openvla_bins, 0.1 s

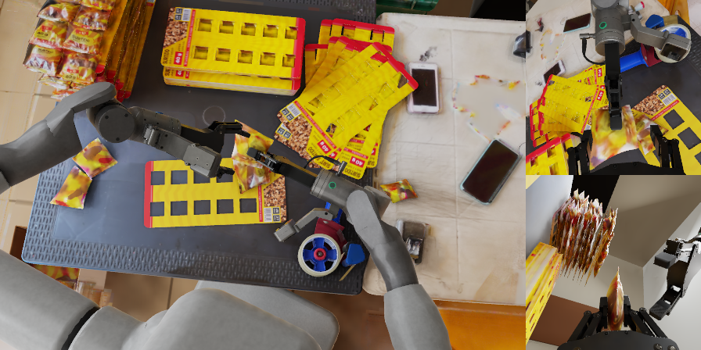R -18 -47 996, -89 -44 13, -21 12 -97, 16. L -51 -43 943, 76 20 62, -39 90 20, 71. Camera 1142, 0 -26 -96

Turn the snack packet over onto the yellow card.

128 128 128 128 128 128 45 128 128 128 128 128 128 255
